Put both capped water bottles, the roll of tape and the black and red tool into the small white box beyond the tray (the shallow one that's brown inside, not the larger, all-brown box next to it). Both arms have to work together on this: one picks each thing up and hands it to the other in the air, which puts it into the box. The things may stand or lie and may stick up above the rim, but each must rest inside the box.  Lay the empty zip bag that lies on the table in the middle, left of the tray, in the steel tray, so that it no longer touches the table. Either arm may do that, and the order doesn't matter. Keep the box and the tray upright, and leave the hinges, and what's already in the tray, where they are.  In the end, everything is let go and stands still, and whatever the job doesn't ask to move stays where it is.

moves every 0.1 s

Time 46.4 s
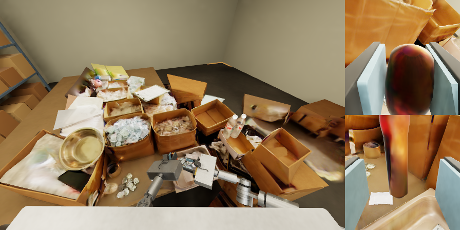C541 R511663333411519540540494592047e617629259 L497653341536533587588456480024e420639241 E500541

R473505509502500499500
R475504508
R478503507
R483502506
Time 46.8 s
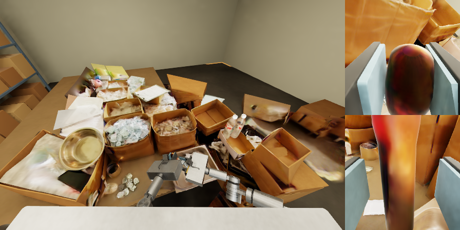C541 R502665337411520540540492591046e608631263 L497653341536533587588456480024e420639241 E500541

R488501505e484503500
R494501502501500500460e490503497
R498500500501500500460
R500500500500500500469
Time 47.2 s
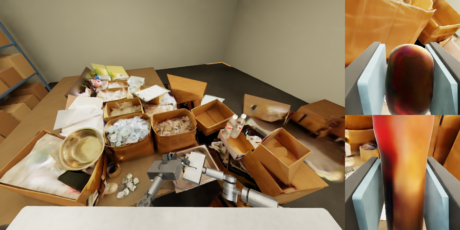C541 R499665337410519540539491592024e604632263 L497653341536533587588456481024e420639241 E500541

R500500500500500500478
R500500500500500500478
R500500500500500500478
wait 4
L500500501500500500527
L500500500500500500527
L500500500500500500519
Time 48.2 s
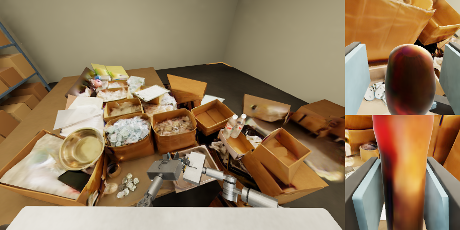C541 R499665337410519540539491592024e604632263 L497653341536533587588456481049e420639241 E500541

hold
hold
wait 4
R507499503 L499499498
R515498506499501500490 L498498495
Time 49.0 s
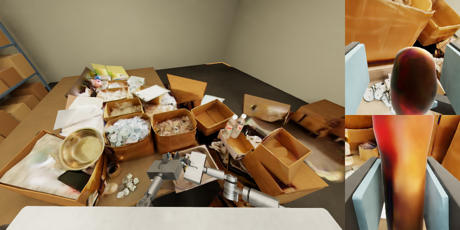C541 R501665338411519540539491591024e607631263 L497652341536533587588456480050e420639241 E500541

R527497510496505498490 L496498493
R537496513494509495490 L494499493
R547494516491513493490 L485505497498497501500
R556494519489517491490 L476512502497494503500e498500489
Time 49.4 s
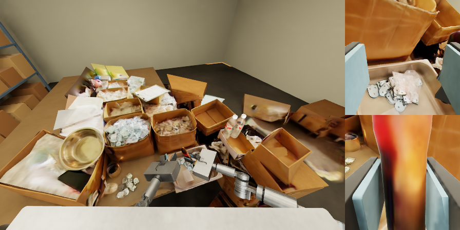C541 R519663345421532552554498584024e620626263 L492653339533535588589457484050e418639239 E500541

R561494520487519490490 L464519508495492504505
R563493520486520489490 L453526512494489505505
R564492520486521489490 L447529514494487506500
R563492520486521489490 L444531514493487506500
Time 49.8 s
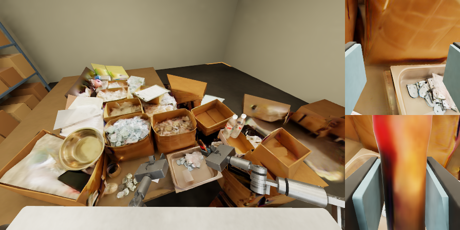C541 R546661353447556564578504562024e636613271 L472664344515545588593463503054e416639237 E500541

R563492521486520489490 L443530511493487506500
R562492521486520489490 L443528509493486507500
R559497523486518491490 L445526507493486506500e485502515
R556501525486517492490 L446525505493487506500e481502517
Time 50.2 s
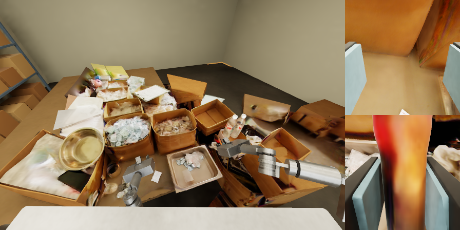C541 R573660361475577559593503536024e641599281 L447677348492555583593474527054e411640240 E500541

R558509528485516493490 L444523503493488507500
R555515529485514495490 L444523501493487507500
R554518530485513496490e484491521 L445522498493486507500
R551521530485513497490e474497523 L446520496493486506500
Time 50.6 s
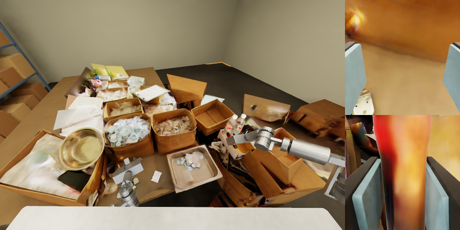C541 R598668373493590542599501514024e637592290 L423687348470561573587487547054e408640244 E500541

R541527524487511498490 L449519495494487506500e487499513
R535530519489509498490 L453517495494488506500e486499515
R520533513493506499490 L461513496495491505500
R510536508497503499490 L469511497496492503500
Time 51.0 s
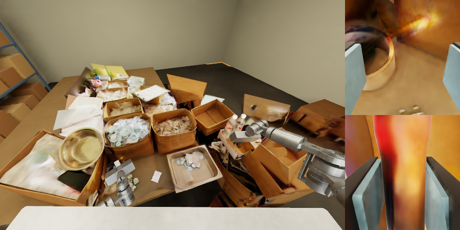C541 R611682380499595530600501503024e623593299 L404694345454564561579498561054e404640248 E500541

R504536502 L483506498498495502500
R499532500 L496500501
R497524499 Le493519501
R499519500 L501503500e492521502
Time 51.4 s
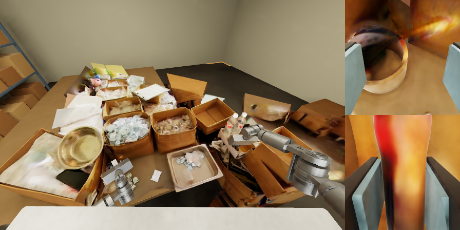C541 R613690380499596529600501503024e618597300 L405691345451564559577500564054e406640249 E500541

R500511500
R501504500
L499497499
L500497499
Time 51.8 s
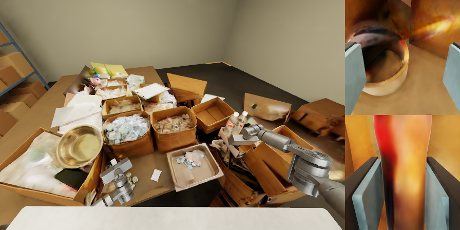C541 R614689380499596529600501502024e619597300 L405689346451564559577500564054e406640250 E500541

L500497500
hold
hold
hold
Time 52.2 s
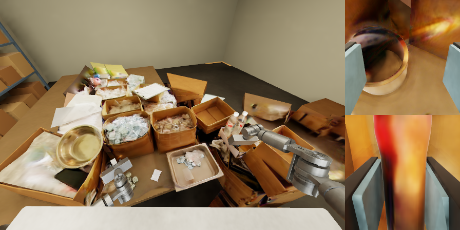C541 R614689380499596529600501502024e619597300 L405689346451564559577500564054e406640250 E500541

hold
R500500500500500500514 L498504502500500500476
R500500500500500500513 L496508505500500500476
R500500500500500500508 L494511507500500500488
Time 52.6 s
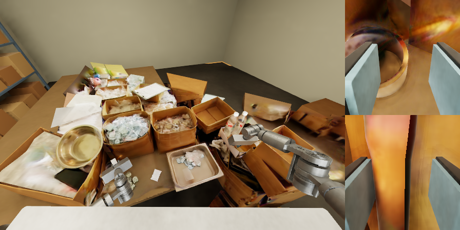C541 R614689380499596529600501502037e619597300 L404691347451564559577500563033e405639251 E500541

L493512509
L492513509
L492513509
L492514508
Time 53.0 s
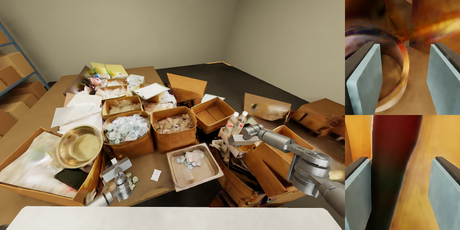C541 R614689380499596529600501502037e619597300 L401696351451564559577500563031e404639255 E500541

L493513508
L494512507
L494512507
L495510506
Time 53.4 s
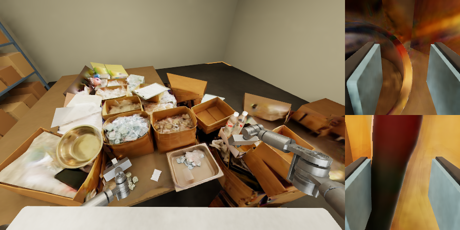C541 R614689380499596529600501502037e619597300 L399702354452564559577500563031e403638258 E500541

L496508504
L498505502500500500469
L499501501500500500469
L500500500501500500484
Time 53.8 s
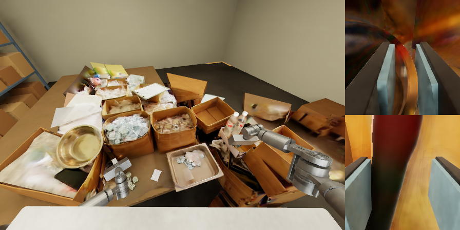C541 R614689380499596529600501502037e619597300 L398703354451564559577500563013e403637259 E500541

L500500500500500500488
L500500500500500500488
L500500500500500500488
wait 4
R500490500 L502495497
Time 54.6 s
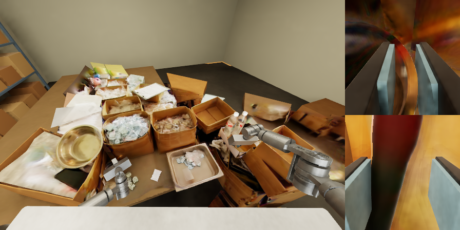C541 R614688380499596529600501502037e620596300 L398702355452564559577500563012e403638259 E500541

R500479500 L505489495
R501468501 L513483490
R499462501 L520479485
R492460497503498501500 L530475479
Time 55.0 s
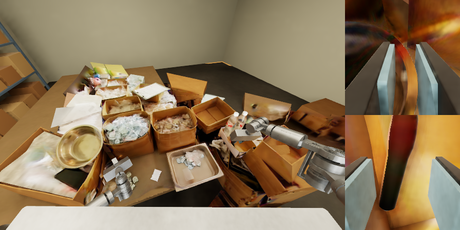C541 R613674380498596530600501503037e629591299 L404694350451564559577500564012e405639254 E500541

R485461493506496501500 L537473475
R474466486510493502500e530509476 L541474477499505502490
R464468481513490503500e526519471 L541474479498510505490e509502491
R456473474514489504500 L538477484495519511490e497502495
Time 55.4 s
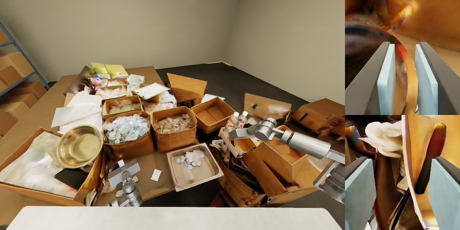C541 R600659374491589544599502515037e641592290 L421682340454562563584507554012e411640249 E500541

R454473474516489503500 L535480490493527516490
R452476473515488503500 L532484494492533520490
R451478473514486504500 L530486498491537523490
R449484472512484505540e499523481 L529486499491539524490e485502494
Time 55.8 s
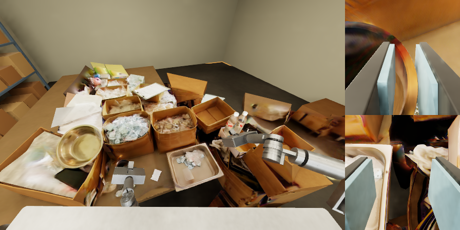C541 R579648363477576560594501534044e645599281 L435675338471559575591541503012e404640249 E500541

R448490472511482505540e496525482 L529485499491539524490e488501493
R445497471510480505531 L528487496491538524490
R444501470508478504512 L529486498492538524490
R444502470508477504500 L531488502496538526490e490498512
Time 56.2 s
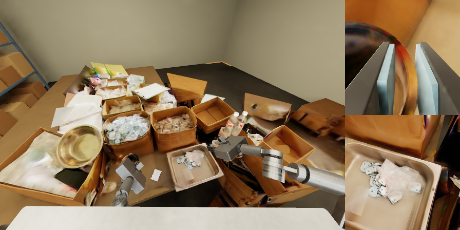C541 R555646352453565560579500562082e643606276 L448669336494561579555568451013e398640251 E500541

R445501472508477505500 L532489505500538526490e495499507
R447502472507478504500 L534493505504537525490
R449501474508479504500 L536495508508537525490
R459501479506483504500 L535497508509537525490e496499504
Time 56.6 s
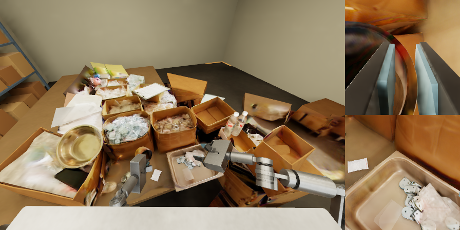C541 R533646340431554548555496584082e640609277 L464666339517557580491582444012e395638256 E500541

R466502482505486503500 L536497508510538525490e495498508
R482501491503493501500 L535498508511537525490
R497501498e501494507 L535498509511537525490
Re503492507 L537496510511538525490e503492526
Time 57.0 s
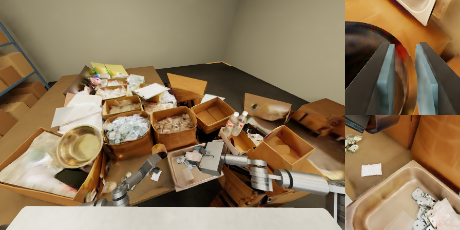C541 R526646337426551543547494588082e638608280 L480665342541556572435573480012e394636264 E500541

L537496509511537525490e509491529
L536495509510535523490
L534495510510535523490
L528495509509529519490
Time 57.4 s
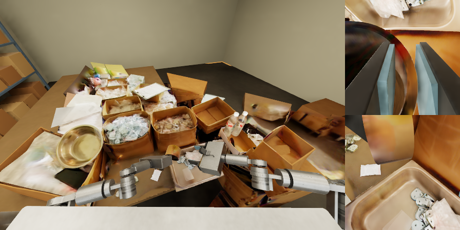C541 R526646337426551543547494588082e638607280 L494665345554563555416545531012e398630278 E500541

L523495507507523515490e519487524
L513497504503512508490
L504497503
hold
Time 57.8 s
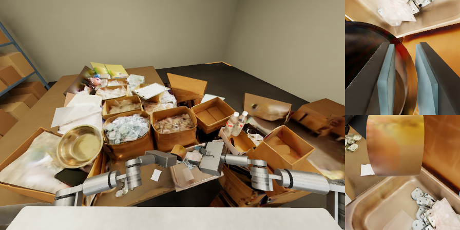C541 R526646337426551543547494588082e637608280 L500663346556566549418535546012e402627283 E500541

hold
R491505503
R483509506
R477511507
R475513509
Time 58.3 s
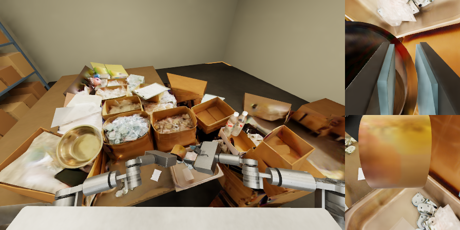C541 R519650340426551543547494588082e631610283 L500663346556566549418535546012e402627283 E500541

R477512508
R480511508501499500500
R485509506
R489507505
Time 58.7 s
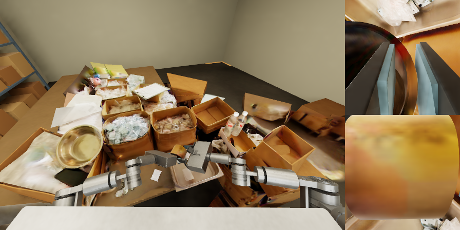C541 R512654344426551543547493588082e624613285 L500663346556566549418535546012e402627283 E500541

R494504502500500500460
R498501500500500500460
R500500500500500500460e501497503
R500500500500500500460
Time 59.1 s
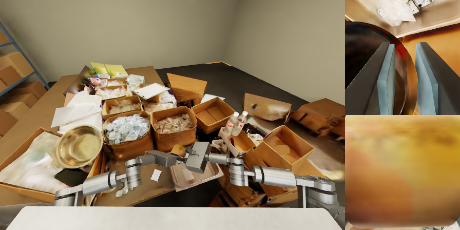C541 R511655344426551543547493588058e622613286 L499663346556566549418535546012e402627283 E500541

R500501500500500500460
R500500500500500500460
hold
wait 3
L500500500500500500518
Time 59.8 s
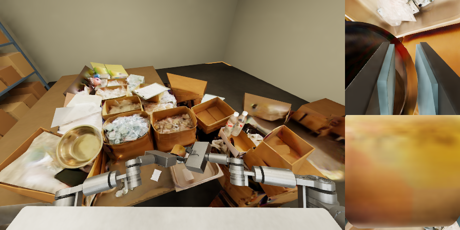C541 R511655344426551543547493588058e622612286 L499663346556566549418535546016e402627283 E500541

L500500500500500500518
L501500500500500500511
L500501500
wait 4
L496501493
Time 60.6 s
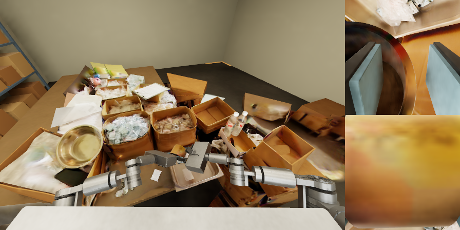C541 R511655344426551543547493588058e623612286 L499663346556566550418535546029e403628282 E500541

L493502486
R506500506500501500490 L490505483495494498500e505517471
R512500511499502500490 L488507483490488496500e514521462
R526499515497506498490 L489510486483480493500
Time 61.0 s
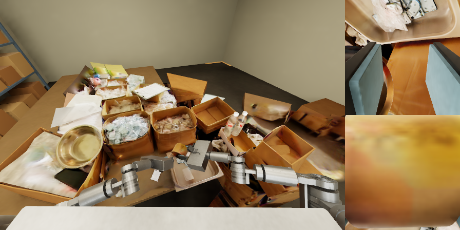C541 R515654346427552544549494587058e625611287 L494665340552570550414542530029e405633272 E500541

R537497517495510497490 L488513490478473492500
R549495518494514496490 L489513494476469491500e538507475
R557495516493516495490 L490513496474467490500e537502483
R561494516492517495490 L490515495472466489500
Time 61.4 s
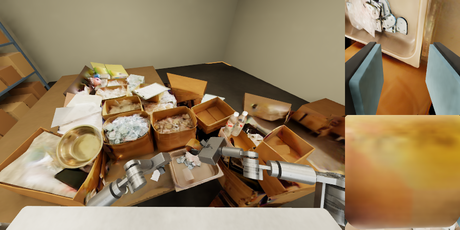C541 R536652353441562553566499575058e635605285 L488671337539581543421554470029e418635264 E500541

R562494516491518495490 L489514497473467490500
R563494516491519494490 L489514497474465491500e515493508
R563494516492519494490 L490514498475465491500e508493513
R562493516492518495490 L488515500479464493536
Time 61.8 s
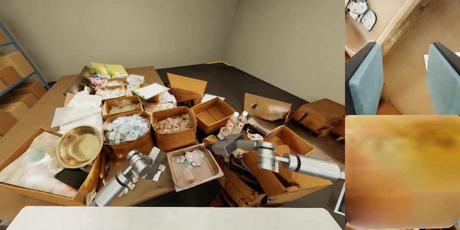C541 R563650359463573557584501554058e643597284 L482678336532591528459540418037e426632266 E500541

R563494516492518495490 L489516500482461495536
R561496519491518495490e507493499 L489518499485460498522e510496502
R560497523490518495490e501496503 L489520499486458500500e500496511
R556500526490517496490 L488520501488458502500
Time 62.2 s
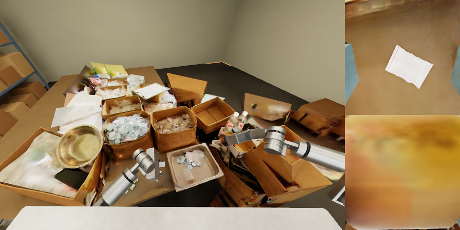C541 R590649367484584552596501528058e646592285 L478686336519596522520518404066e431630267 E500541

R555502530490516496490 L488520501488459503500
R555503532490516496490 L489520501488458502500e498490524
R554503533489515496490e477496523 L488519502488458502500
R549506530490514497490e470500524 L487518503489461503500
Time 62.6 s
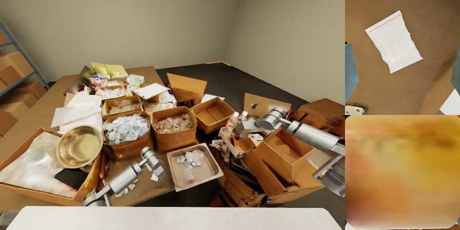C541 R615651380500592540600498505058e639587294 L472695336504599511574504433066e432625276 E500541

R540512527491513498490 L489517503490463502500
R531520520493510498490 L491514504492471502500
R520526514496507499490 L492511504494478502500
R510533506498503499490 L495505503497488501500
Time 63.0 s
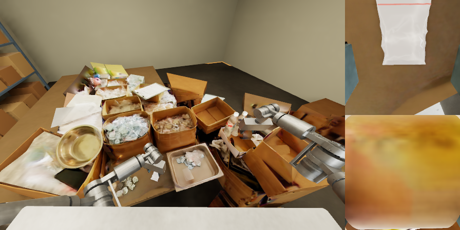C541 R627660388507595531600495492058e626586302 L469701337500600501595501468066e432619286 E500541

R501535502 L499500502
R499532499 Le490498509
R499527499 Le485509510
R499521499 L496501502
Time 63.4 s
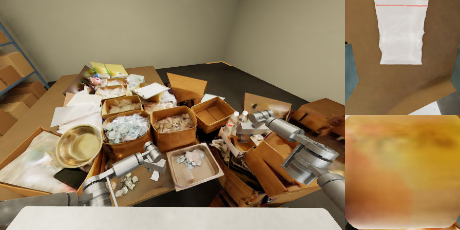C541 R627671388507595531600495492058e620590304 L469699337500600501595500469066e429618288 E500541

R500517500 L499503501
R500508499
R500504500 Le491504506
L499497499e492499505
